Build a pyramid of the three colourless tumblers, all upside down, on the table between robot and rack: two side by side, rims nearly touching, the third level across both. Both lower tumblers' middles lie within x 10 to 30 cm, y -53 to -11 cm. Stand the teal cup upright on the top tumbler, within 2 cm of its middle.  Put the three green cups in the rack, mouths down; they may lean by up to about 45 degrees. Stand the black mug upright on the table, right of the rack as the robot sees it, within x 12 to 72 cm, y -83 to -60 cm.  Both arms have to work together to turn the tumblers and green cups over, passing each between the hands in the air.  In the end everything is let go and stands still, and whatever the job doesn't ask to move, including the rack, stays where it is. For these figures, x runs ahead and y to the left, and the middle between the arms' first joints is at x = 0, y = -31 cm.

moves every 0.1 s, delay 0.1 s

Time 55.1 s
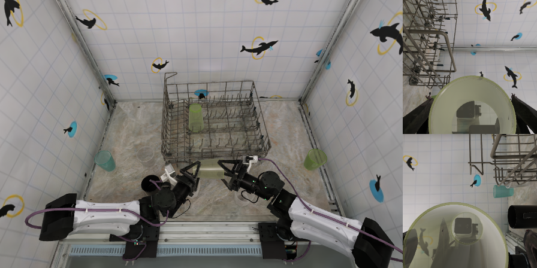C555 R516681339413500550500600500095 L495679342555497584497400499064

R519510515496495494500 L510509518500510512500
R520512518495498492500 L512509518500510516500
R511509510496497493500 L511510512500508514500
R514508505496497490500 L515506513501508519500
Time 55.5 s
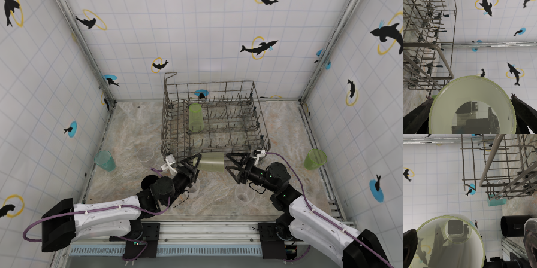C555 R524683347416505554503600496095 L496676349560499580500400498064

R520509503496498486500 L519501517502508523500
R524511504496500485500 L518496521503507524500
R527513499495500483500 L518494523504507524500
R527519495493498482500 L519498522504508525500
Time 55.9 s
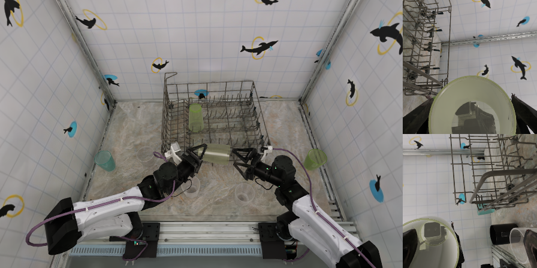C555 R531684351420515558513599492095 L501668355564502577510401494064

R526520494492498482500 L518502522504507525500
R529522491489498482500 L518502524505508525500
R532523488487498481500 L518503527505508526500
R528520488489497484500 L515508524504507524500
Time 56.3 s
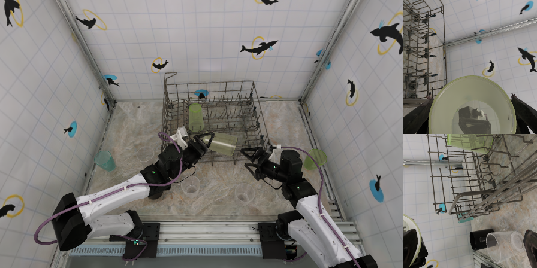C555 R542688353428533561529594484095 L506660363567507574525404486064

R528520487489497484500 L514512525504507524500
R530521487488497483500 L514516527505507525500
R527518489488497485500 L512517526504506523500
R529513492491497485500 L512520526505506523500
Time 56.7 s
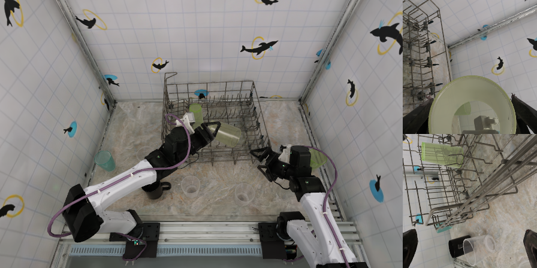C555 R553692353439550562544586474095 L511656372570513571539411478064

R532511495493498483500 L512522527505506524500
R532508498495499484500 L511523526504506522500
R534508500496499483500 L511527527504506523500
R538510502496500481500 L510531527504506524500
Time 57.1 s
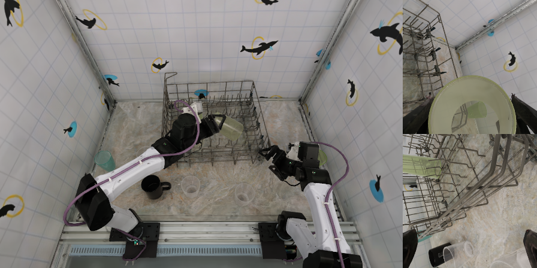C555 R563694354450562560556576468095 L516656380571519568551420469064

R537509502496500482500 L510531526504505523500
R539509502495500482500 L510535526504505524500
R541509502494501481500 L510537525503506524500
R539508501495501482500 L509536524503506523500
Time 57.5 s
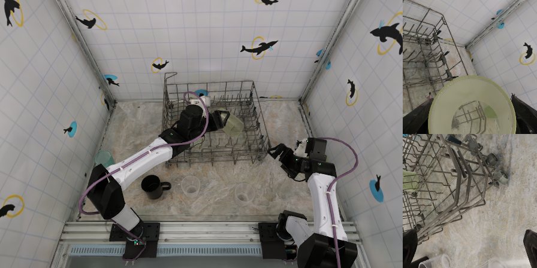C555 R575697357464572560567564463095 L520659388570526566562431462064

R540508501494501482500 L508538524503506524500
R542509500493501482500 L508540524503506525500
R541507500493502483500 L508539522502506524500
R542506499493502483500 L507541522502506524500
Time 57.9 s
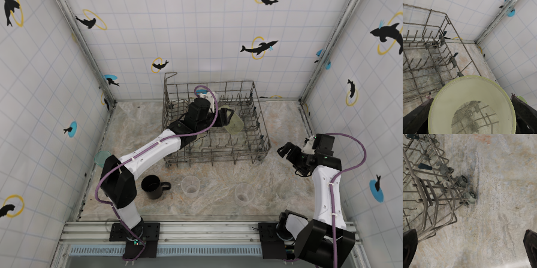C555 R588699359480579558576549458095 L525664395569534565570445454064

R544506498493502483500 L506543521502506525500
R543505499493502483500 L505542521502505524500
R544504500493502483500 L504542522502506525500
R546502502494501483500 L503542524503506526500
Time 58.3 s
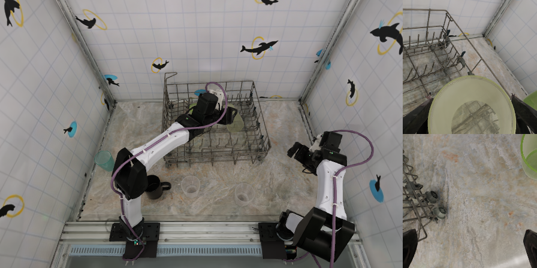C555 R600701359496585553581534452095 L530669401567541562574460447064

R544500503495501484500 L501540523503505524500
R543500504495501485500 L501539524503505523500
R538500505496500487500 L501539523503504522500
R536500505496501488500 L501536523503503520500
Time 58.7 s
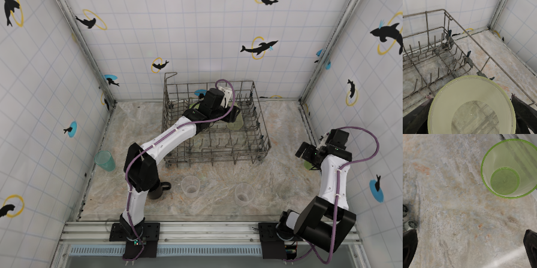C555 R612702360510587548584519448095 L534672407565546560575475439064

R531500504497501490500 L498535520502502519500
R522499503498500492500 L494534515500500516500
R518501503498500494500 L493533515500499515500
R515502504498500495500 L493533515499499514500
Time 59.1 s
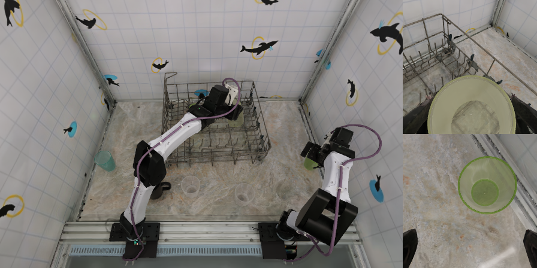C555 R619703361519587546584510447095 L538674411564548560573485434064

R514504504498500496500 L494533516499499513500
R514504503498500496500 L494535516499498513500
R513504503498500496500 L493536515498498513500
R512505502498501496500 L494535515499498512500
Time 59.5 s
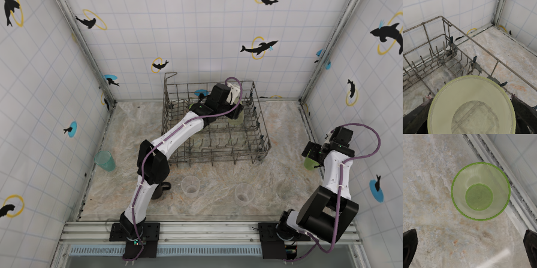C555 R621704362522587544585506447095 L539674413563549560573490432064

R512506502498501497500 L494534514499498512500
R509506501498500498500 L492533512498498511500
R507506500 L491531510497497510500
R505506499 L490530508497497510500
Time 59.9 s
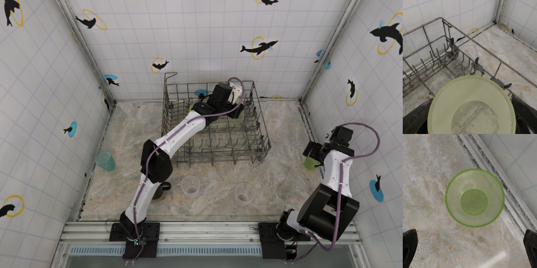C555 R623705363525586544584503446095 L540676415562550560572494431064

R504506498 L489530508496496509500
R504506498 L490530508496496509500
R504506498 L490531508496496509500
R503505498 L491529507497497508500
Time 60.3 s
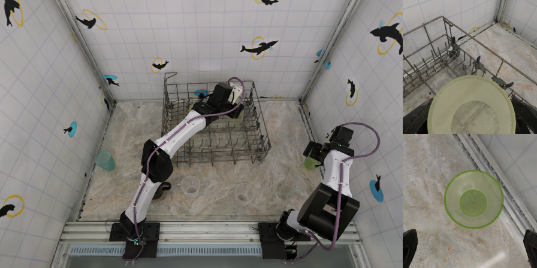C555 R624705363525586544585502447095 L540677416561551561573495431064

R501503499 L493520504498498506500
L496509502499499503500
L499504500
L500502499
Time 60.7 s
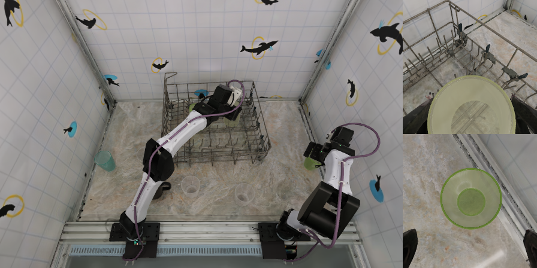C555 R624706362525587543585502447095 L538683418556556561574498433064

L501502499
L501502499
L501502499
hold
L501502499
L501502499
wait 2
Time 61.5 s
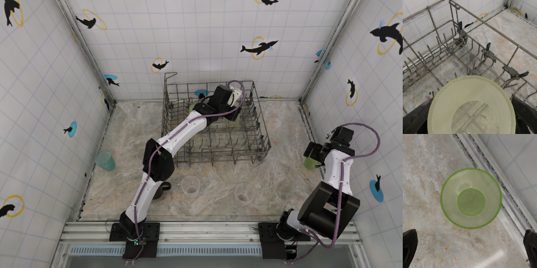C555 R624706362525587543585502447095 L538684417556557561574498433064

L501498500
L501497500
L501497500
L501497500
L501497500
L501497500
R500503500 L502498499
R500506500 L502499498502500499500
R500509500 L502499498
R500512500 L502498497503500500500
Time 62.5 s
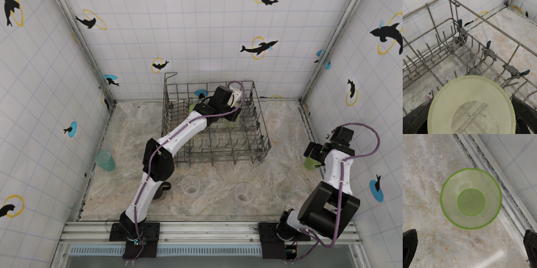C555 R625706363525587543585502447095 L537686417555558560574498433064

R500513499 L503487497505500498500
R500513500 L503483498506500498500
R501512500 L502481497507500498500
R501509501 L503477497507500498500
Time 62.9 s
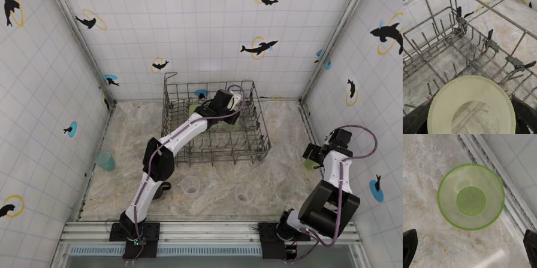C555 R624709362525587542585502447095 L537691417554560559575499433064

R501509500 L503476496507500498500
R501510500 L504471495508500497500
R500512499 L504472495508500497500
R500513500 L503472494508500497500
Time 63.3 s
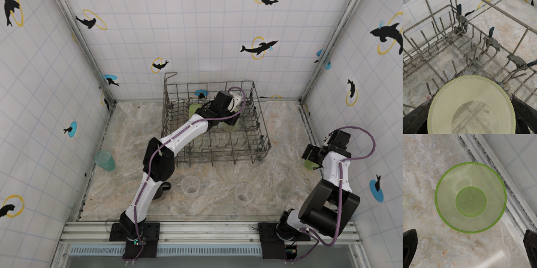C555 R625712363525587542585502447095 L537693417553560560575500434064

R501512500 L503468495509500497500
R501512500 L502465495509500496500
R501512500 L502463495509500496500
R500512500 L502462495509500496500
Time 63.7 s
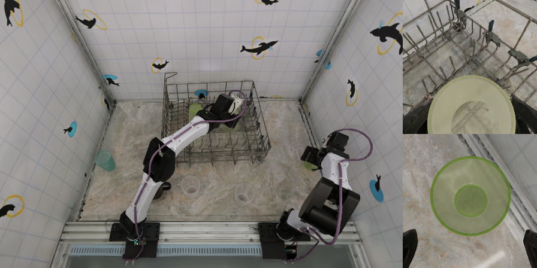C555 R625715362525587542585502447095 L538696416552561560575501433064

R500509500 L502462495509500496500
R501508501 L502464495508500496500
R501509502 L502466495508501496500
R501511502 L502467496508500496500
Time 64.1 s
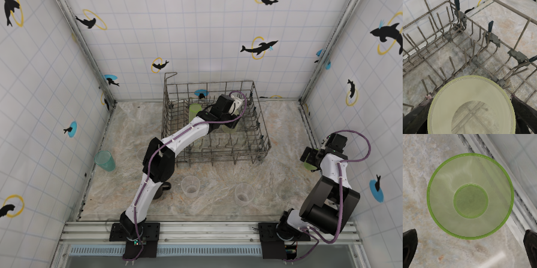C555 R625717363525587543585502447095 L538696416552560561575502433064

R501513501 L502467495508500496500
R501512501 L502466496508500496500
R502511502 L502466495508500496500
R501508501 L502464496508500495500
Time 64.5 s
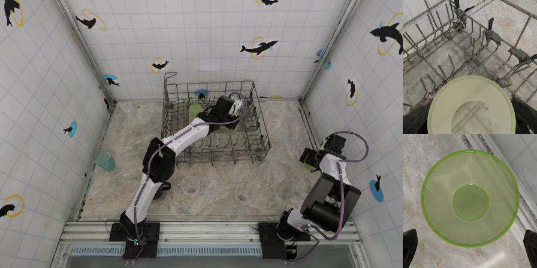C555 R625720363525587542585502447095 L538697416552560561574503433064

R502507503 L502466496508500495500
R503506504 L502467496507500495500
R504507506 L502468496507500496500
R504505506 L502468496507500496500
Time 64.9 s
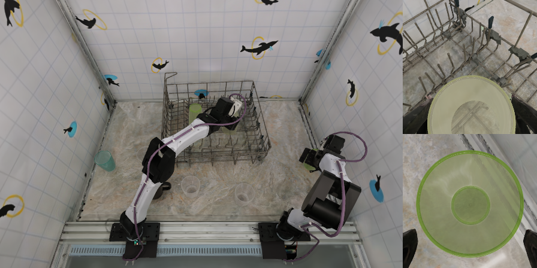C555 R626722364525587542585502447095 L538698416552559561574503433064

R506501508 L502470497507500496500
R507498510 L502473497507500496500
R507496511 L502472497507500496500
R509493513503501498500 L502473497507500495500
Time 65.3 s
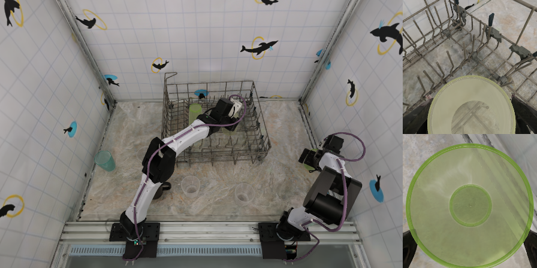C555 R626725365524588540585502447095 L538700416552559561574503433064

R509492513503501498500 L503472498507500495500
R509492512503501498500 L503472498507500495500
R508493512503500498500 L503471499508500495500
R508493512502500498500 L503473499507500495500
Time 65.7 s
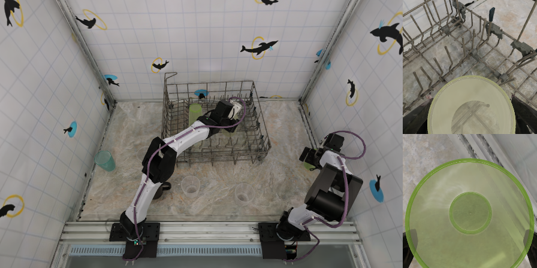C555 R628725367524588541585502447095 L538702416552559561574503433064

R508493512 L502474499507500496500
R509492512 L503473499507500496500
R508493512 L503475499507500496500
R508493511 L502476499506500496500
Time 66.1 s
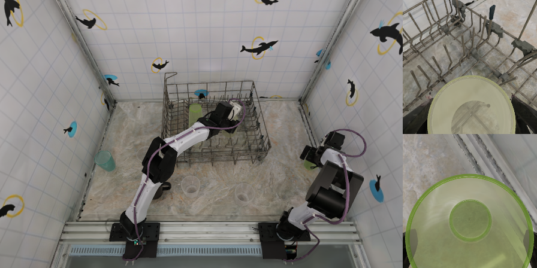C555 R629724369524588541585502447095 L538704416553559562574503433064

R506494508 L502478499506500496500
R505494506 L502479500506500496500
R504495505 L502479500506500496500
R504495505 L502480501506500496500
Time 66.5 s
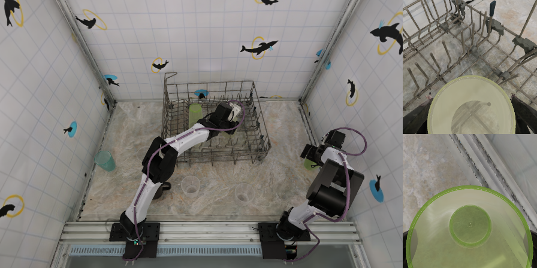C555 R630724371524588541585502447095 L538706416553558562574503433064

R504495505 L503481501506500496500
R504494505 L502481501506500497500
R503495504 L502484501505500497500
R502497502 L502486501505500497500
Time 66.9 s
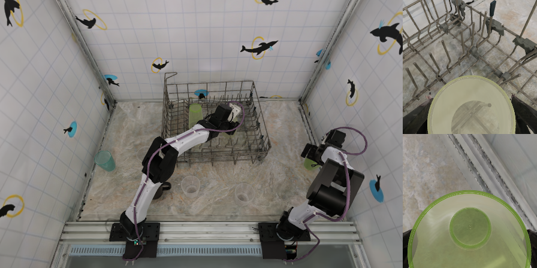C555 R630723371525587542585501447095 L538707416553557563574503433064

L502488501505500498500
L501490500504500498500
L501492500504500498500
L501493499503500499500
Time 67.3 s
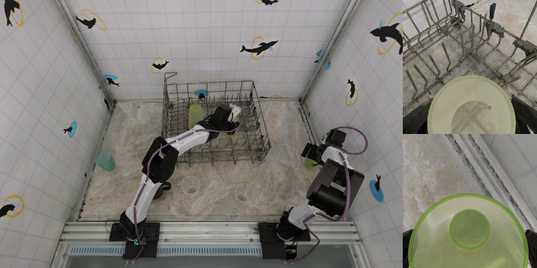C555 R631723372525587542585501447095 L538707416554555563574504433064

L500495498
L500497498
L500499498
L500500498
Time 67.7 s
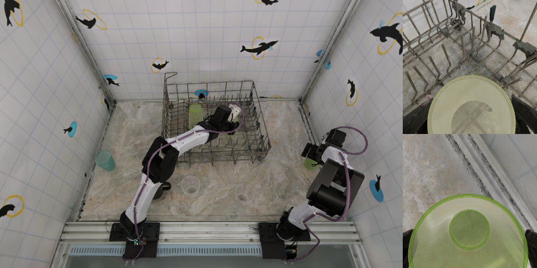C555 R631723372525587542585501447095 L539707417555554564575504433064

L499502498
L499504497
L499506497
L500507496
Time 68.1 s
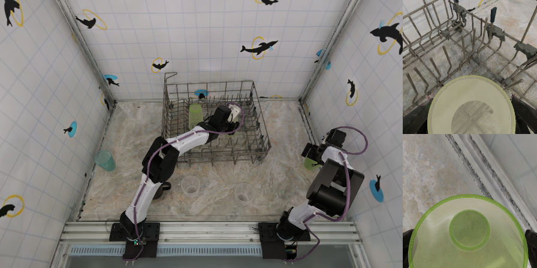C555 R631723372525587542585501447095 L539707417555552565575504434064

L500500500500500500500
hold
hold
hold
R500500500500500500495 L501500499500500500531
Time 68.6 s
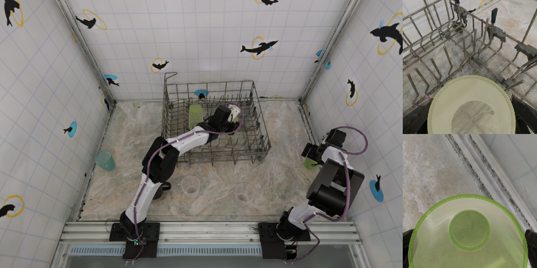C555 R631723372525587542585501447095 L539707417555552566575505434064

R500500500500500500495 L501500499500500500531
R500500500500500500490 L501500499500500500517
R500500500500500500490
R500500500500500500490
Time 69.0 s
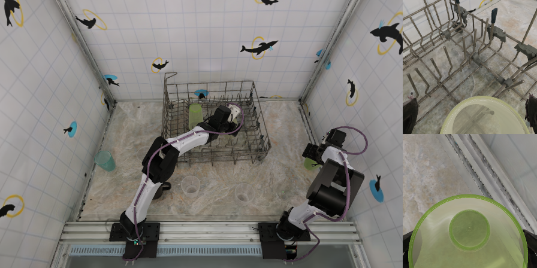C555 R631723372525587542585501447085 L539707417555552566575505434095

R500500500500500500490
R500500500500500500495
R500500500500500500495
R493493494497499504495 L494493492
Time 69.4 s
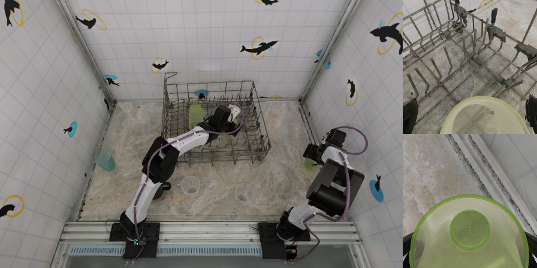C555 R631723372525587542585501447082 L539707417555552566575505434095

R486485489495498507505 L488485485
R471474486498496514500 L482472475499501499500
R456467483502494520500 L481449471501501495500
R446470480505493523500 L484436470500501488500
